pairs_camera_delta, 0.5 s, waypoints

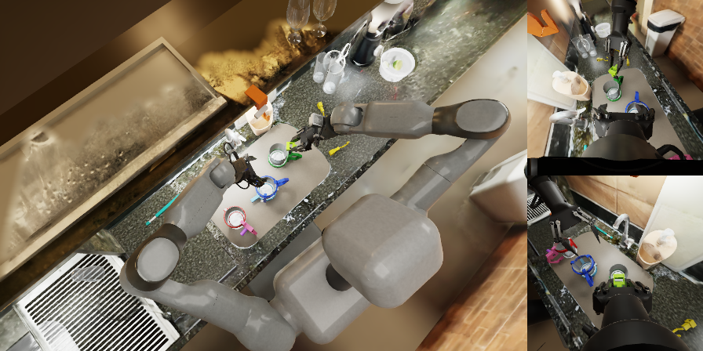R 110 -117 1200, -50 22 84, 6 -96 29, 34. L -10 -25 1166, 46 -10 88, 48 86 -15, 89. Camera 1272, 0 -29 -96

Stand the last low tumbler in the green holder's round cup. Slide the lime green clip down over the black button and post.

R: position x=+0 y=+0 z=+0 grip=-34 | L: position x=+32 y=-54 z=+69 rotation rx=-2.2 ry=+5.0 rz=-9.4 grip=+1
